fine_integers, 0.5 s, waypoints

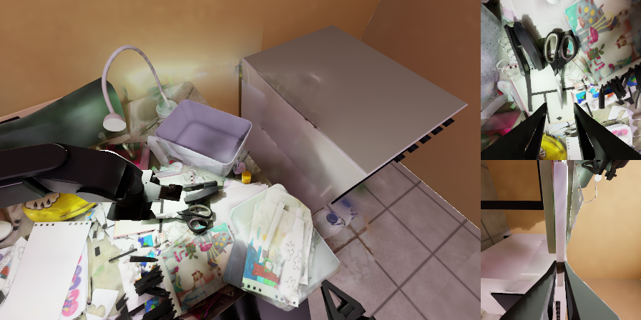R 189 -181 18, 87 50 -4, 3 2 100, 11. L 356 225 112, -1 -12 -99, -100 4 0, 42. Base. Camera 218 24 564, 50 -1 -86, -1 -100 1
18929,-18085,1843,9345,16205,15524,1149,35567,22503,11192,21074,-22026,1224,4187,0,0,0

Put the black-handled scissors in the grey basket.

18925,-18094,1826,9339,16199,15533,0,35758,22739,10852,21175,-21986,1132,4328,-21,-5,7
